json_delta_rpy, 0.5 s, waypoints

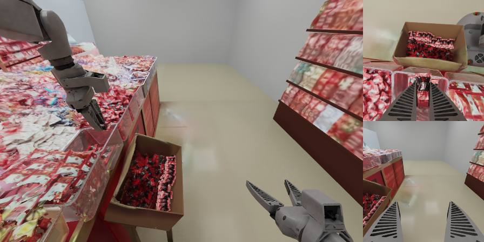R 340 -260 103, 93 1 -37, 2 -100 1, 119. L 526 355 212, 14 -6 -99, -98 -14 -13, 28. Base. Camera 47 28 550, 83 0 -55, 0 -100 0

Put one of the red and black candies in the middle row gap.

{"right": {"position": {"x": -0.1, "y": 0.0, "z": 0.0}}, "left": {"position": {"x": -1.7, "y": 30.1, "z": 23.0}, "rotation": {"roll": 0.5, "pitch": -0.3, "yaw": -6.4}, "grip": 0.15}, "base": {"forward": -0.2, "left": 0.1, "turn_left": 0.0}}
